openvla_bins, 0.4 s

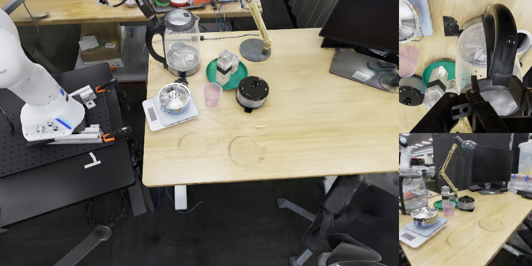R -159 -400 749, 34 34 88, -32 -84 45, 44. Camera 760, 0 -45 -89

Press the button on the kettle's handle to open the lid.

110 127 133 131 137 133 125
